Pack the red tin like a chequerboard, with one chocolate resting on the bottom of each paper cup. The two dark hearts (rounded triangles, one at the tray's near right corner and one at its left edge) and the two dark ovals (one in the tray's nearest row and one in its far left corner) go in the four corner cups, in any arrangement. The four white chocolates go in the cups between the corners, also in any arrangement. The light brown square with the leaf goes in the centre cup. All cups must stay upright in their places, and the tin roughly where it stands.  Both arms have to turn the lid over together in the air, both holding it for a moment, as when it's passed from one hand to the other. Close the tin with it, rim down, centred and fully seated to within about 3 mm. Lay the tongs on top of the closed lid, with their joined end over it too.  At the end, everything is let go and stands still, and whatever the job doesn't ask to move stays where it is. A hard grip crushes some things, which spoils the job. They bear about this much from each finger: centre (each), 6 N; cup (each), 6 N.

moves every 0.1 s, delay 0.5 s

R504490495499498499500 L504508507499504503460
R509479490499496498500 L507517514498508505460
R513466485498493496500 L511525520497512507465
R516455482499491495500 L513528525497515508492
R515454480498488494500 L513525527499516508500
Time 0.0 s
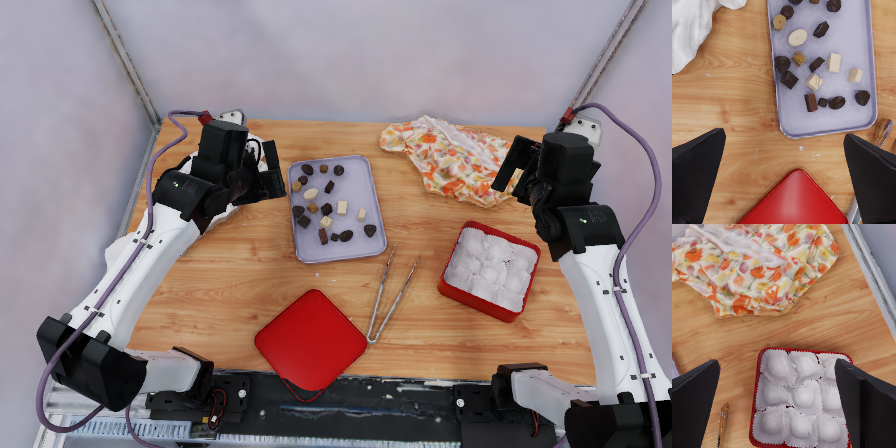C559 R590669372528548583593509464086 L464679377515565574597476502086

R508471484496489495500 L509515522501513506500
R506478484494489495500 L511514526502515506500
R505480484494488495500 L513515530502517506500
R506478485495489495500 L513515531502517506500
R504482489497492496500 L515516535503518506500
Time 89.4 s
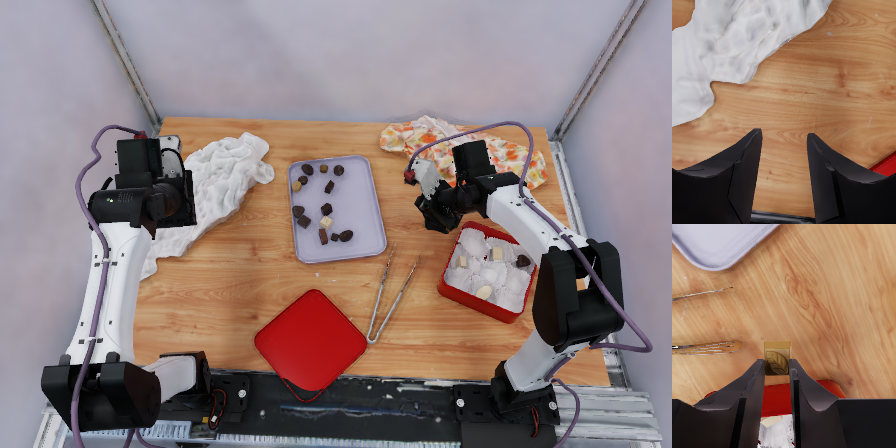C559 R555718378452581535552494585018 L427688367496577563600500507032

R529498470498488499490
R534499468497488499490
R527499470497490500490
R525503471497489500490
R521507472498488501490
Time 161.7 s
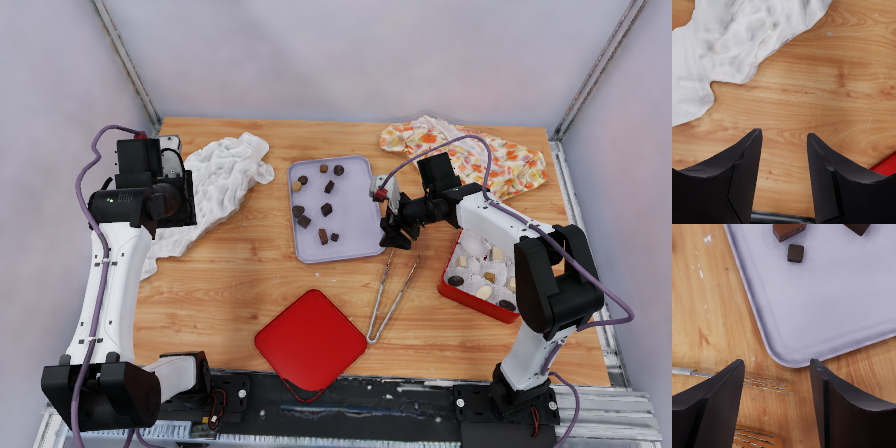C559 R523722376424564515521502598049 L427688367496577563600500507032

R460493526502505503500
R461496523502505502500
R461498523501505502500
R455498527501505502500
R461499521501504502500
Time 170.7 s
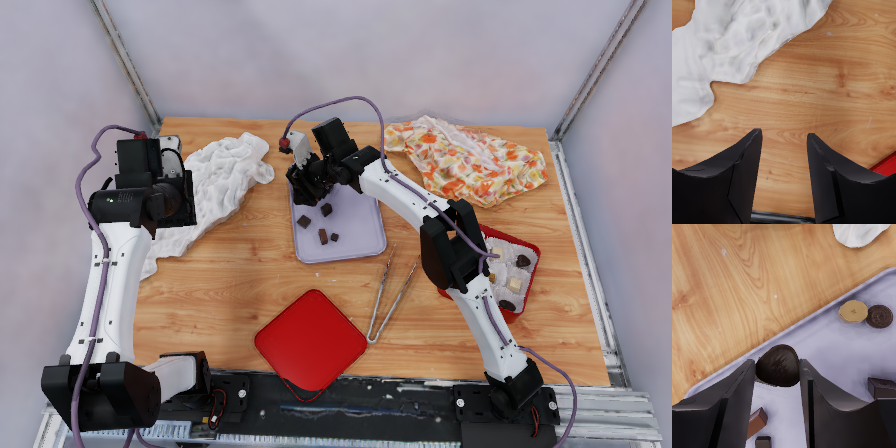C559 R480722400427564525540510591033 L427688367496577563600500507032

R532473497509502500490
R534473500510503500490
R535477499510502500490
R544484492508503498490
R534482495507502499490
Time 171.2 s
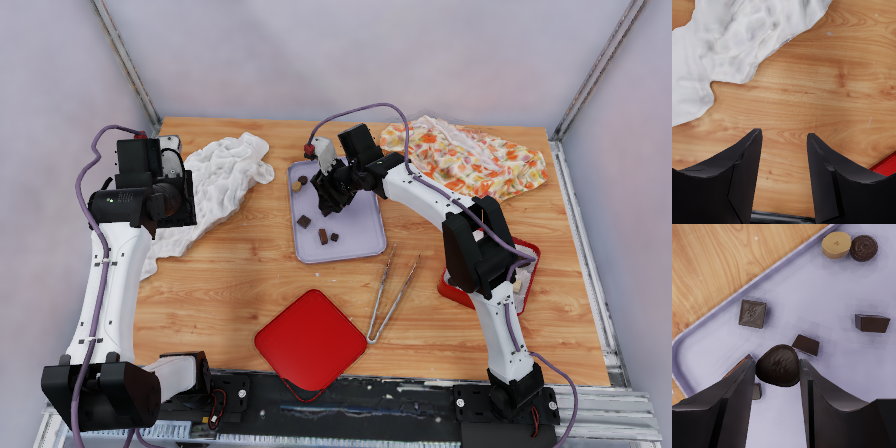C559 R495723396432568528545508589033 L427688367496577563600500507032

R535480498509502499490
R535481496509502499490
R543487490508502498490
R534486493507502498490
R535484496508502498490
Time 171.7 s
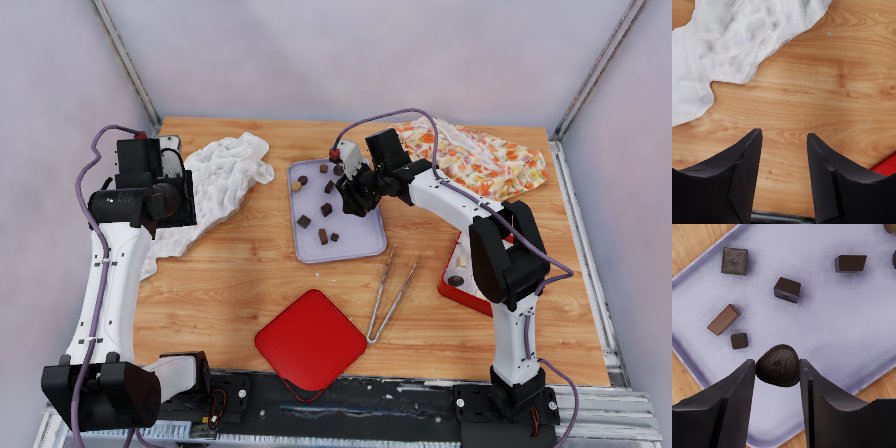C559 R510721394436569534550504587033 L427688367496577563600500507032

R536485495508502498490
R544490490507502497490
R535489492506502498490
R535488493507502498490
R535490491507501497490
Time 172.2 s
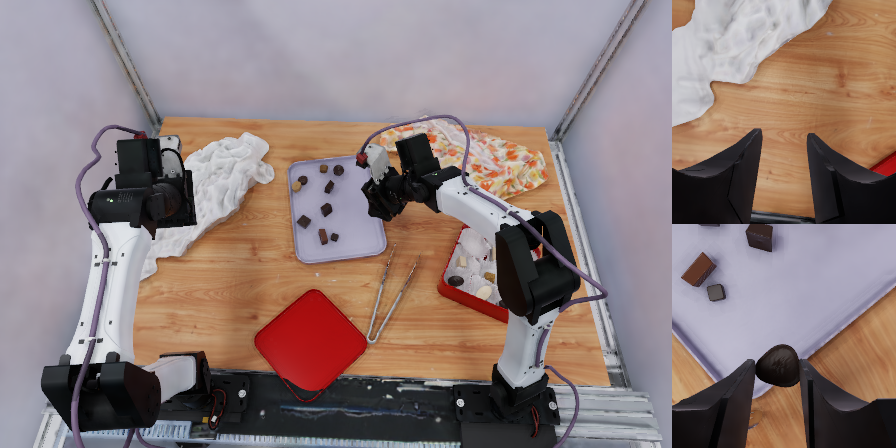C559 R523719392440569540554499584033 L427688367496577563600500507032

R542493486506501496490
R533492490506501497490
R535491491506501498490
R535494488505501497490
R542497484504501497490
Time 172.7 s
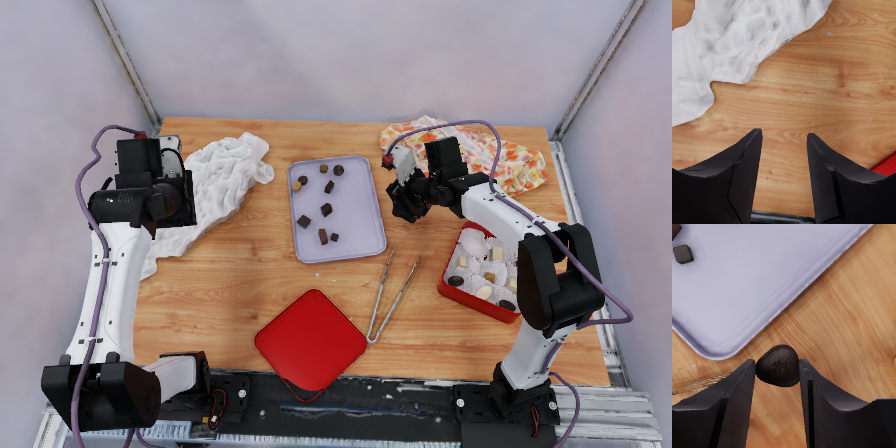C559 R537719389444570544558495581033 L427688367496577563600500507032

R531495487504500498490
R532494486504499498490
R531496484503498498490
R537499479502499497490
R529499482
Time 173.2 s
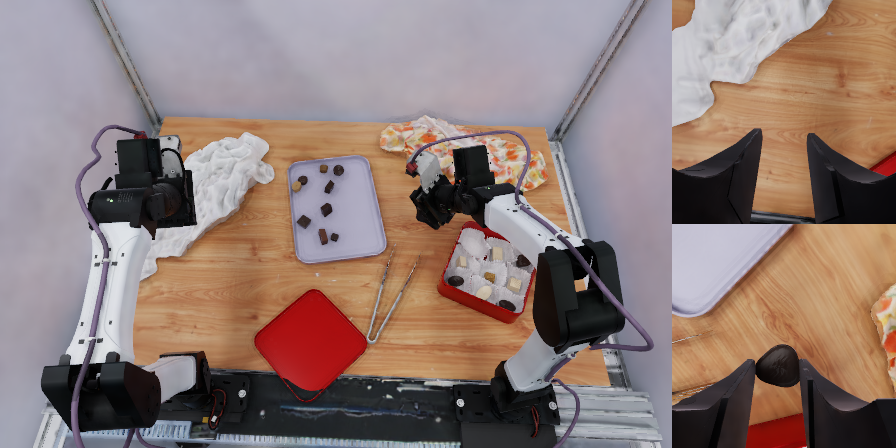C559 R552719386450571550562489577033 L427688367496577563600500507032

R528501482502499498490
R525504483502498498490
R526507482501499498490
R526504485
R514501488
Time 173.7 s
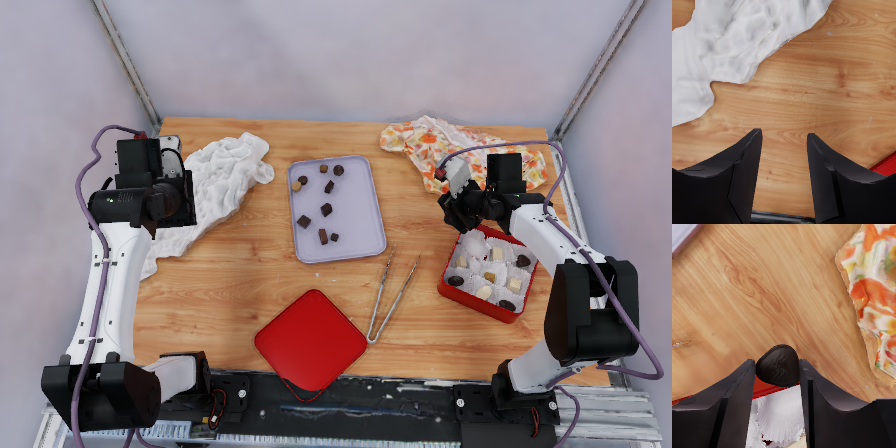C559 R568718384457571556567483573033 L427688367496577563600500507032

R504505490501496501490
R498509490501496501490
R496511491501496501490
R497510495501496501490
R498508498502497502490
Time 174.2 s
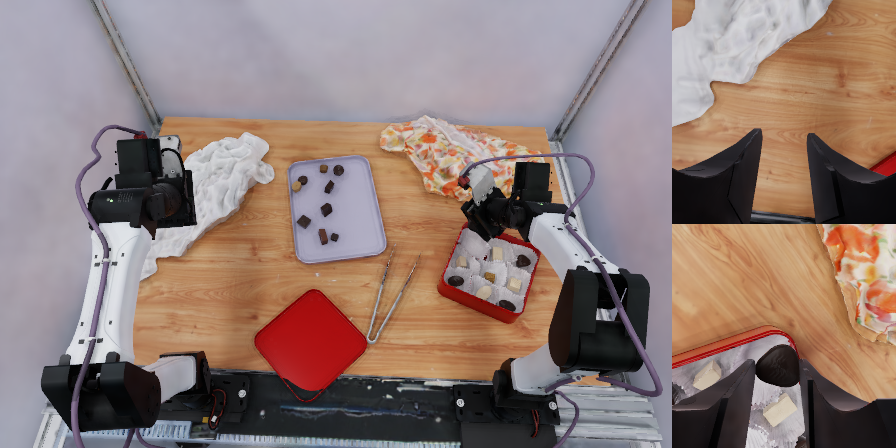C559 R580720382462571559568479570033 L427688367496577563600500507032

R498509499502497502490
R498512498501497502490
R497514497500497502490
R497511497500497502490
R497508496501497502490
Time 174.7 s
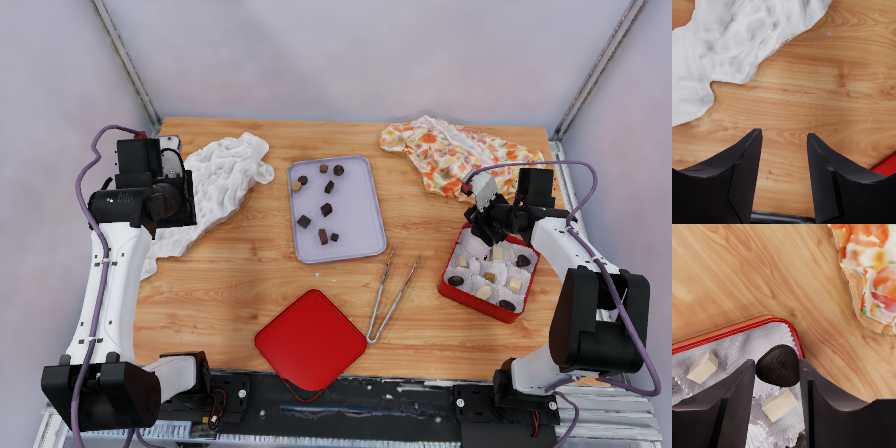C559 R580723380462572558567479571033 L427688367496577563600500507032

R496505496501497502490
R496505495500497502490
R496504495500497502490
R495504495500497502490
R496504495500497502490
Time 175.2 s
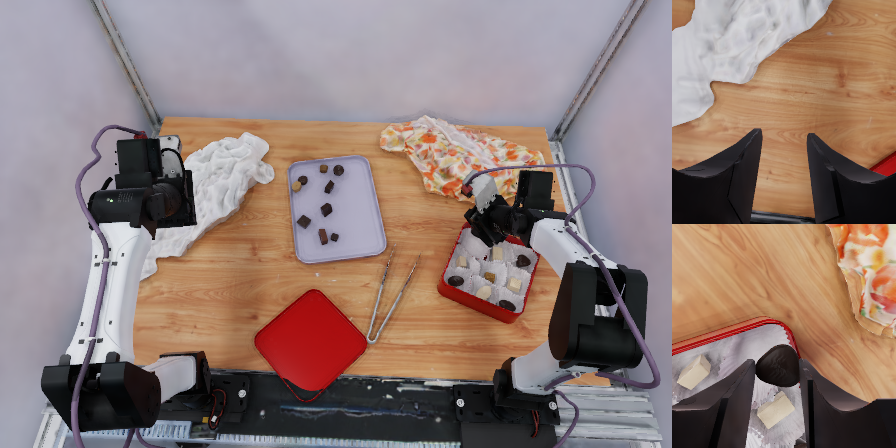C559 R581725381462571559567478571033 L427688367496577563600500507032

R497502497
hold
hold
hold
hold
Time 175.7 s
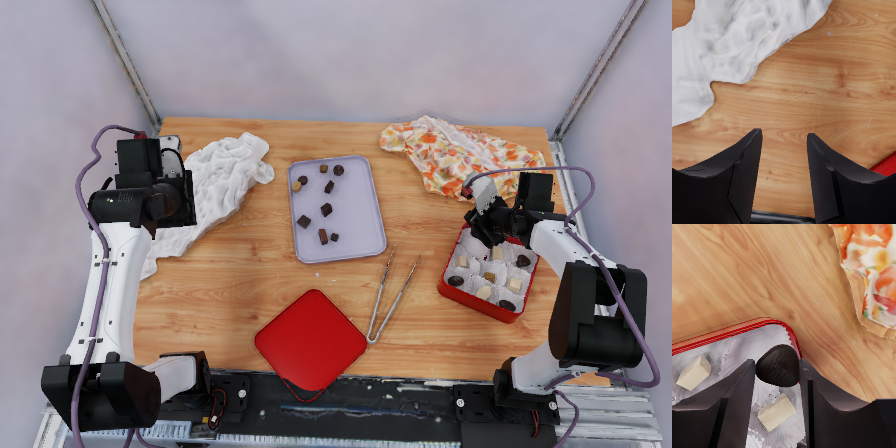C559 R580726380460571558566479572033 L427688367496577563600500507032

hold
R500508498497501500490
R500515497495501500490
R500517497494501500490
R500519496493501500490
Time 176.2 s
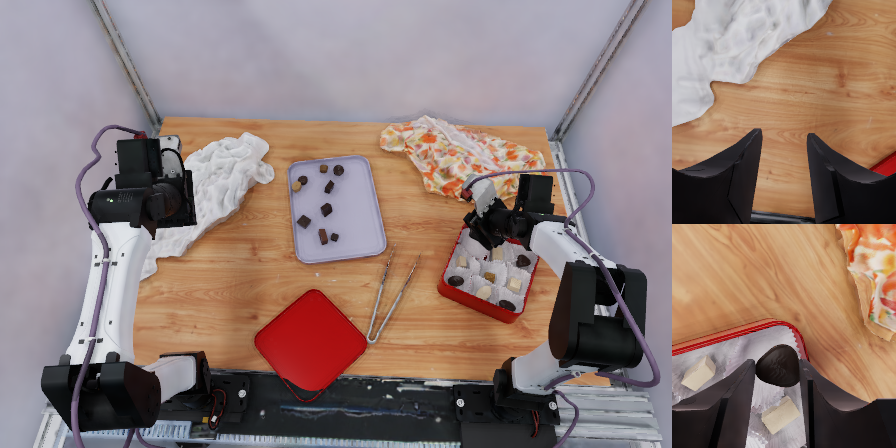C559 R580726380458570558565479573033 L427688367496577563600500507032

R500517496494501500490
R500515496495501500490
R500513496495501500490
R500513496495501500490
R500513496495501500490
R500512497495501500490
R500510497496501500490
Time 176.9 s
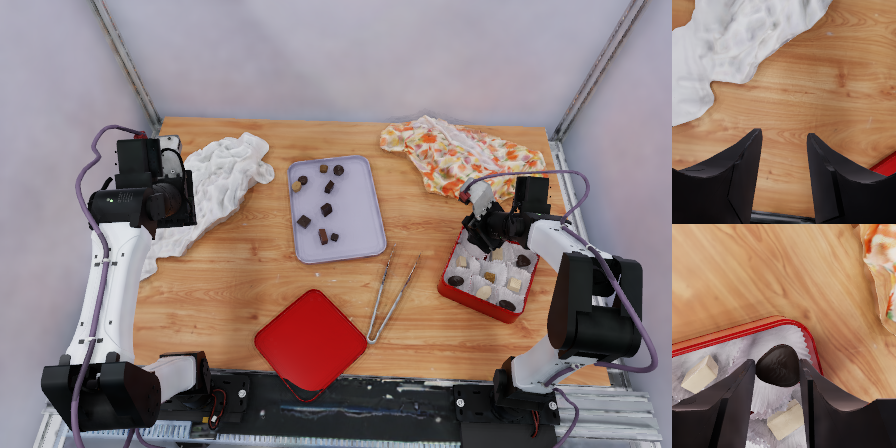C559 R579732379458573554566484574033 L427688367496577563600500507032

R500509497496501500490
R500506498
R501505498
R501504498
R500503498
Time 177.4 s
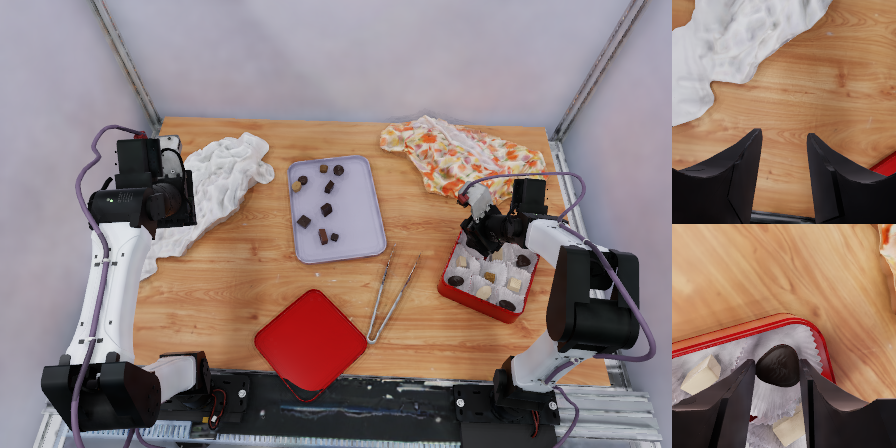C559 R579735378457575551566487574033 L427688367496577563600500507032

R501503499
R501503499
R501503499
R501502499
hold
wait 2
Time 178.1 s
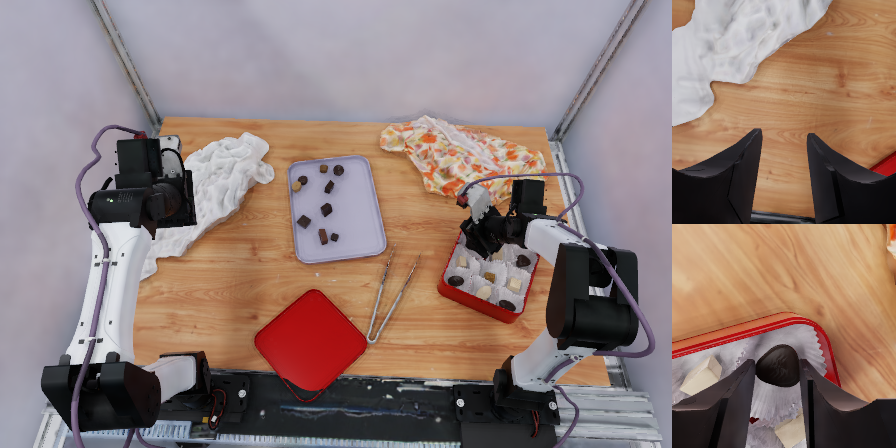C559 R579736378457575550566488575033 L427688367496577563600500507032

R501499500500500499514
R501499500500500499506
hold
hold
hold
R500499501
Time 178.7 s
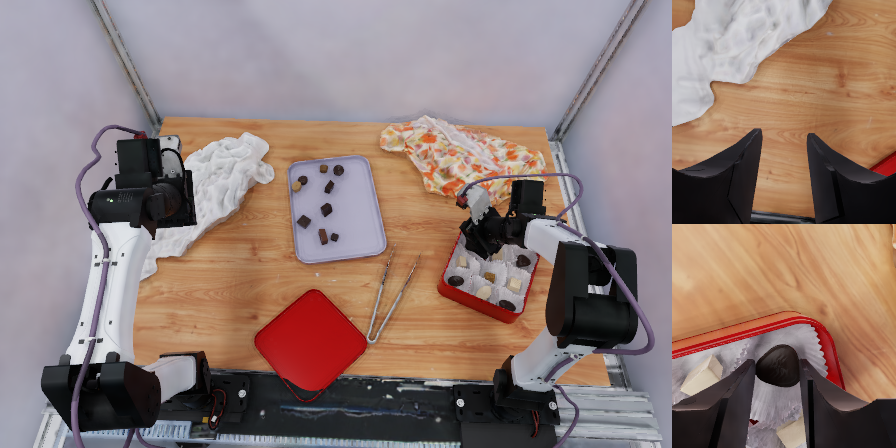C559 R579737378457576549566489575034 L427688367496577563600500507032

R500498502
R500483505506500500500
R500469508510500499500
R498447503512500499487
R496429497512500498487
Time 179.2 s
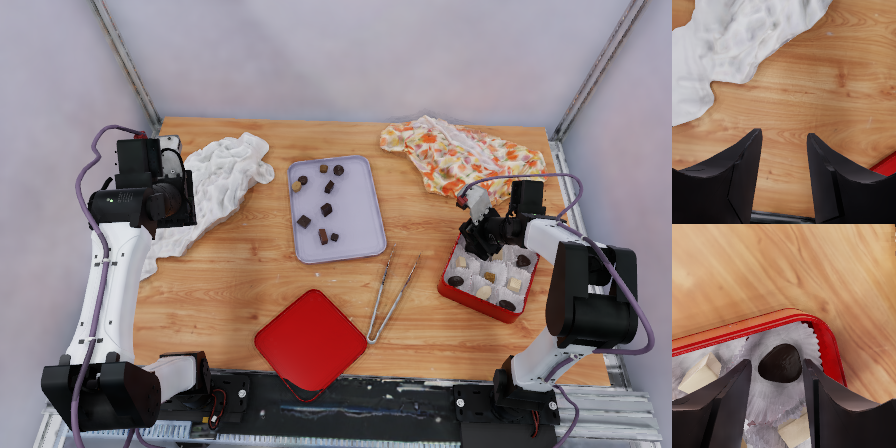C559 R580737377458576549566489574038 L427688367496577563600500507032

R484442489505501497491
R472466480498502497500
R459495471489502497500
R468510472487503497500
R472509474488506496500
R473504476490507496500
R465501475490507495500
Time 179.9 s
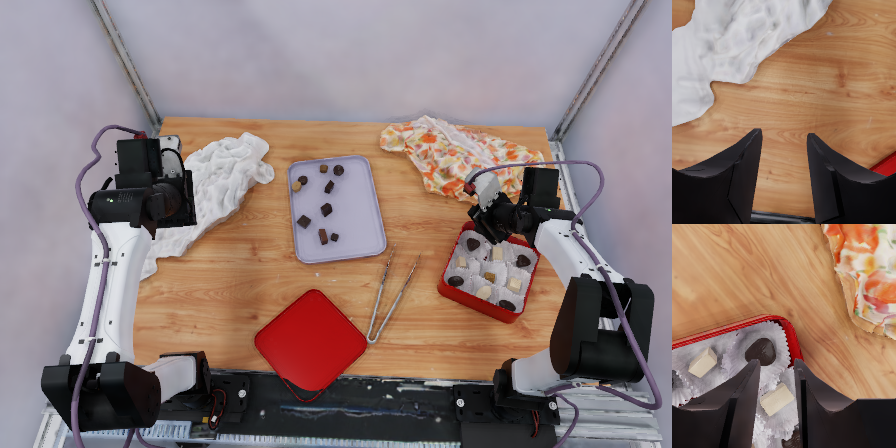C559 R577716379461570559565476572026 L427688367496577563600500507032

R472498480493506497500
R473497482494507497500
R473498482494508496500
R465498479492507495500
R470498483494506496500
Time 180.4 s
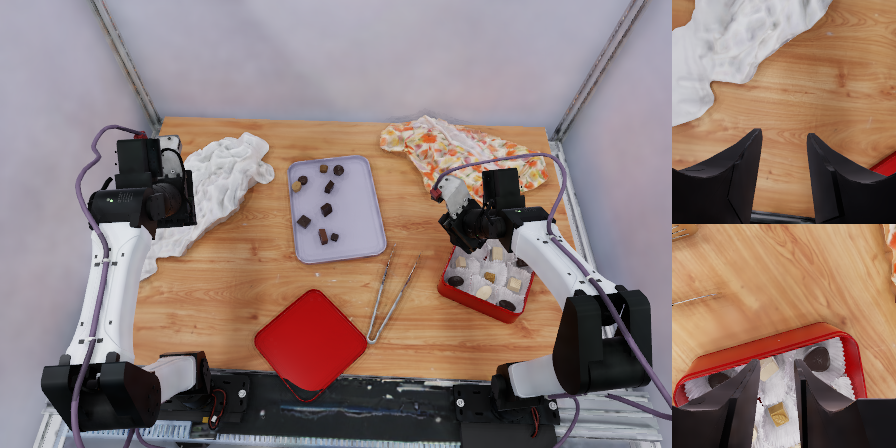C559 R562720369464581546563485576026 L427688367496577563600500507032

R473504483492507496500
R474510481491508495500
R466511478489507494500
R471508481492506496500
R473509482492507495500
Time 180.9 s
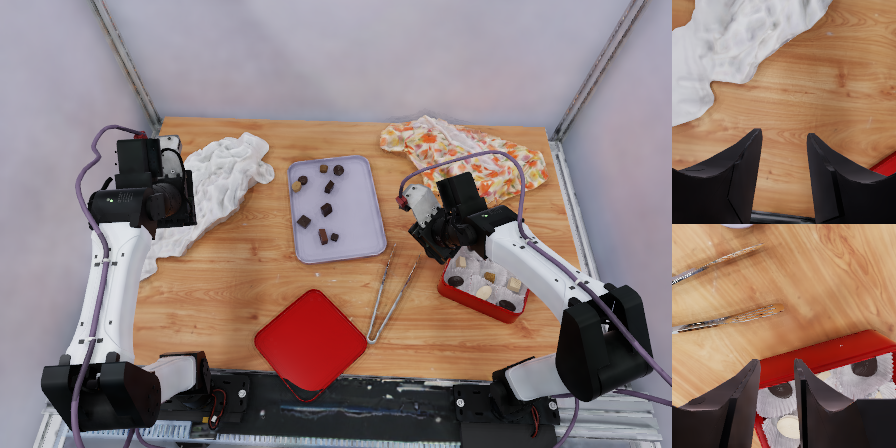C559 R547718362468585541564488576026 L427688367496577563600500507032

R475511481492508495500
R467513479491507494500
R473513482492506495500
R474514481492506495500
R474514481492507495500
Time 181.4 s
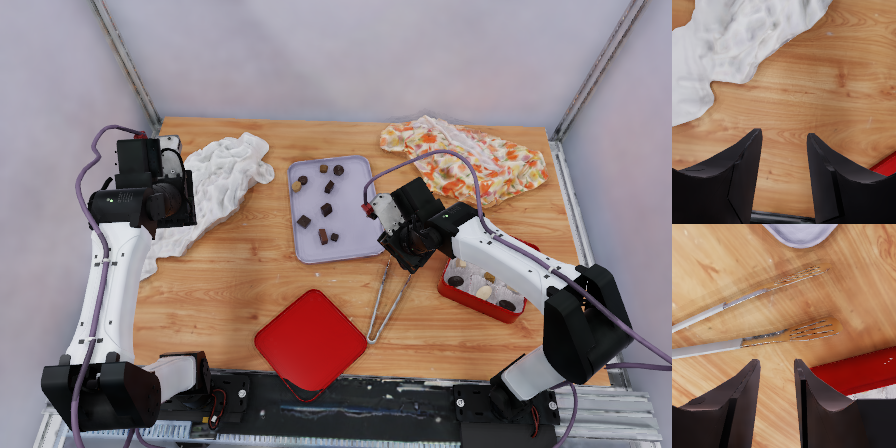C559 R536721356474591532566493575026 L427688367496577563600500507032

R467515479492506494500
R473514481493505495500
R474514480492505494500
R476513481492506494500
R473512481492506494500
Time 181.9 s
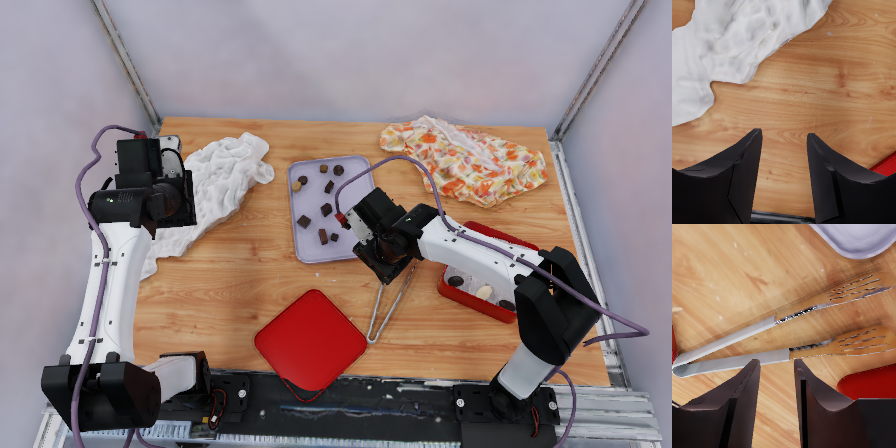C559 R524725350479595524568497573026 L427688367496577563600500507032

R476514480493504494500
R487511482494504495500
R491508485495504496500
R491506488495504496500
R489506488496503497500
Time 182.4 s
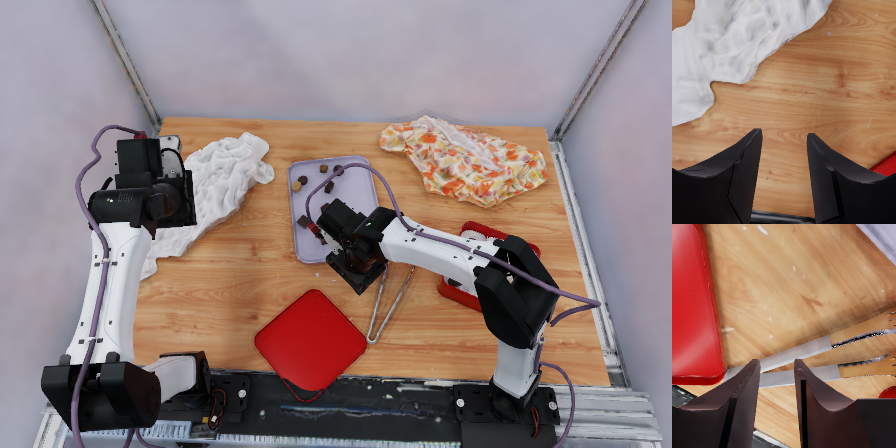C559 R510730345484598515570500571026 L427688367496577563600500507032

R490508487496502497500
R494508486496501496500
R494507488496501497500
R493506490496501497500
R493506489496501497500
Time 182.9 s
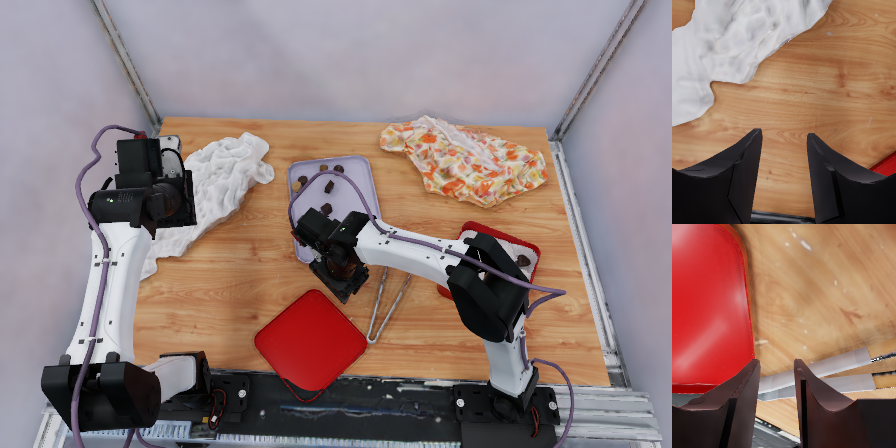C559 R504732342488599511572501569026 L427688367496577563600500507032

R495506489496501497500
R498505489496501498500
R500504490497501498500
R501503492497501498500
R501503492
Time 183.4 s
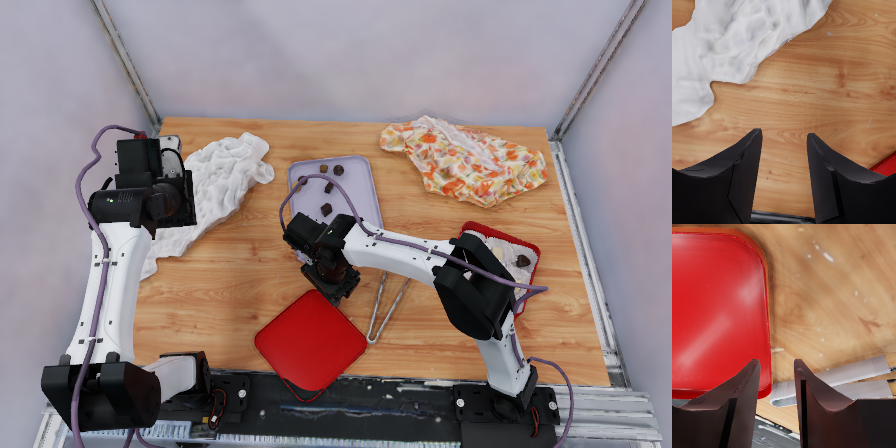C559 R501734340490599509573501568026 L427688367496577563600500507032

R501503493
R501503493
R501502495
R500501497
hold
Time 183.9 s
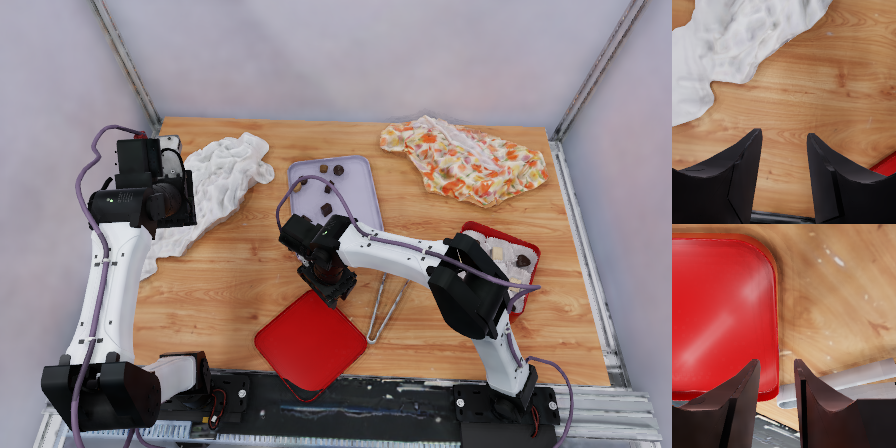C559 R499734339490599508574502568026 L427688367496577563600500507032

hold
hold
hold
hold
R501507500500500499500
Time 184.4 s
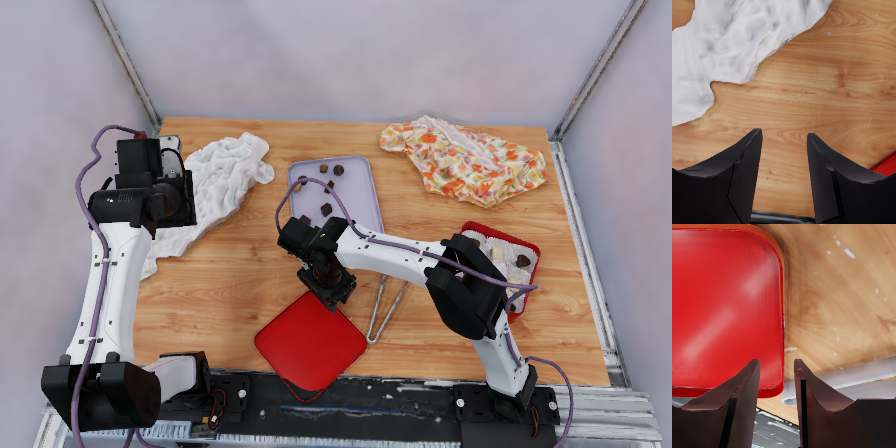C559 R500735337492599506574502568026 L427688367496577563600500507032

R503513499499500497500
R503514499498500497500
R505516498498500496500
R504513498498500496500
R503511499499500497500
R503509499
R502509500499500498500
R502508500
R502508500
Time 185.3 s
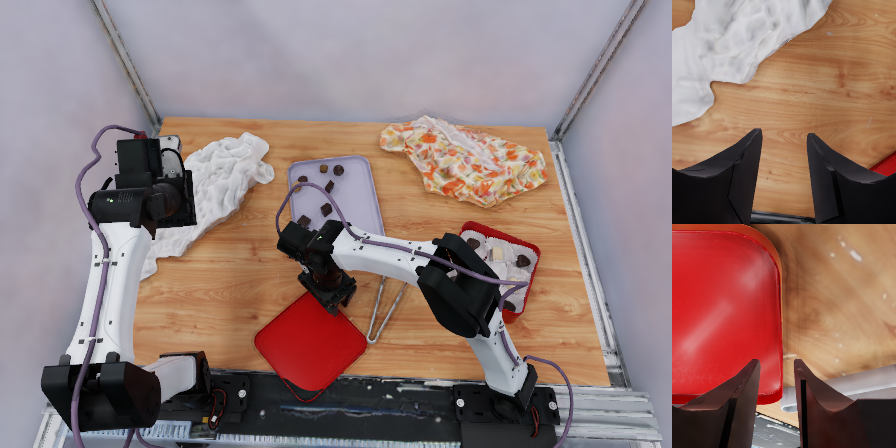C559 R501739337496600503574501567026 L427688367496577563600500507032

R502507500500500499500
R502506500500500499500
R502505500
R502505500
R501504500
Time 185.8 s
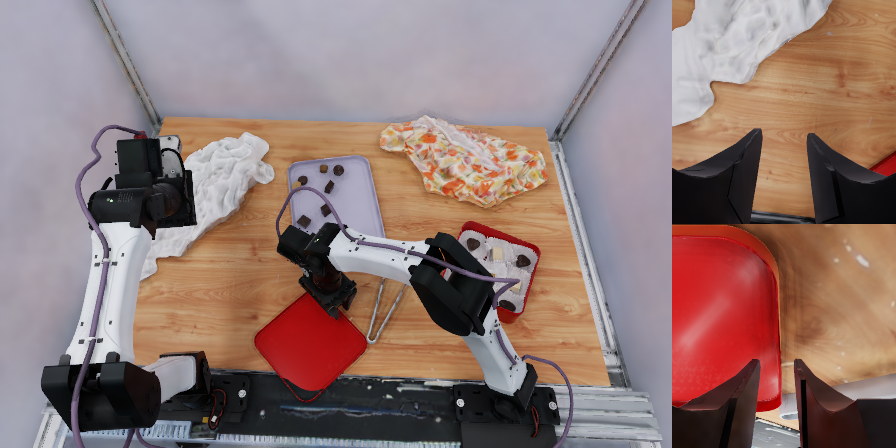C559 R501743336498600502574500567026 L427688367496577563600500507032

R501503500
R501502501
R501502500
R502502500
R502502500
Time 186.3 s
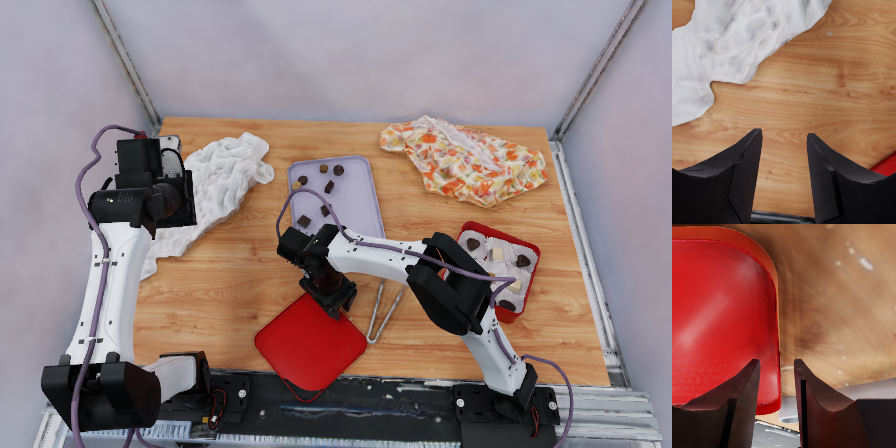C559 R502743336499600501574500567026 L427688367496577563600500507032

R502502499
R502502499
R501502499
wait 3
R500500500500500500474
R500500500500500500474
R500500500500500500484
hold
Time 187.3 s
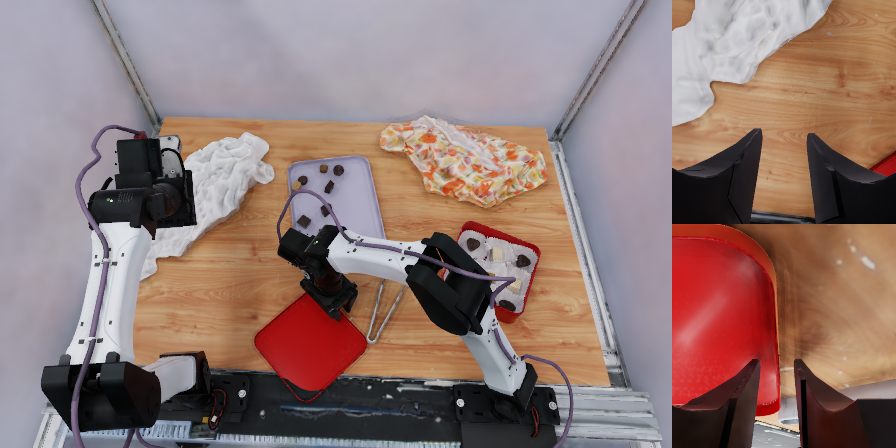C559 R502744336500600501574500567026 L427688367496577563600500507032

hold
hold
R498487502502499503498
R495474503504499506498
R494460506506499510498
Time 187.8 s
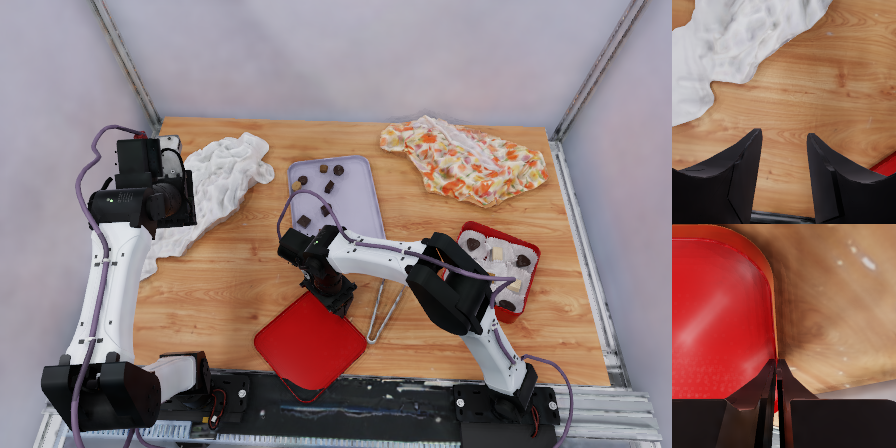C559 R502744336499600501574500567002 L427688367496577563600500507032

R493446509509499514498
R492435512511499518498
R492443512509500516498
R497448518506502518498
R501454523502503521498
R503463521501503518498
R505459527501503522498
R504455528502502526498
R501462521502500523498
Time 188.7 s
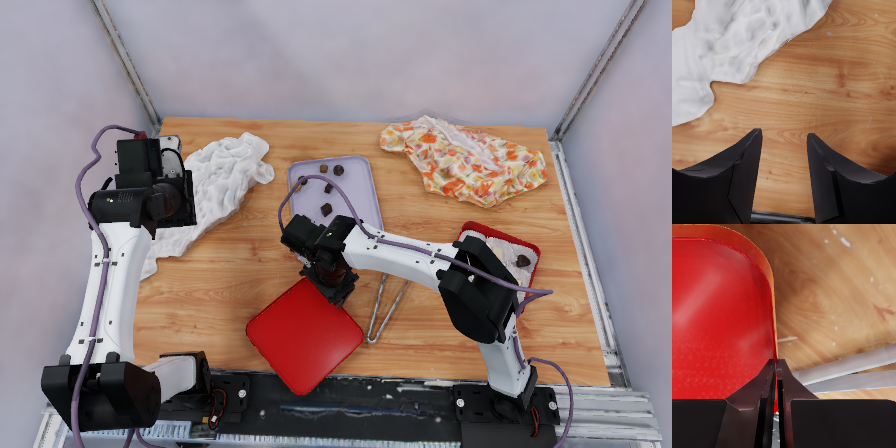C559 R500729337486599509574504567002 L427688367496577563600500507032

R502459525503500526498
R502456530504500528498
R501462525504499525498
R503457529506498526498
R503454531509498528498
